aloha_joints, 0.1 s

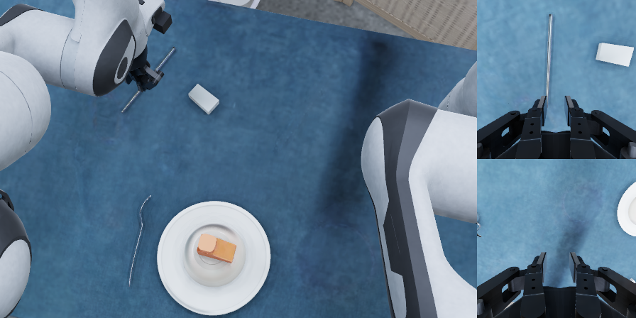R joints -8 -3 12 -120 1 117 118, 532 -205 307, 0 0 -100, -36 93 0, 30. L joints 9 27 -4 -113 4 140 -29, 614 296 95, 0 1 -100, -25 -97 -1, 24. Camera 233 -22 1090, 28 9 -96, 30 -95 0
[0.150, 0.467, -0.077, -1.972, 0.067, 2.437, -0.509, 0.28, -0.135, -0.047, 0.214, -2.094, 0.017, 2.043, 2.063, 0.35]

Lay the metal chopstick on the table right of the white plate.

[0.156, 0.486, -0.081, -1.936, 0.060, 2.421, -0.493, 0.28, -0.135, -0.047, 0.214, -2.094, 0.017, 2.043, 2.063, 0.36]
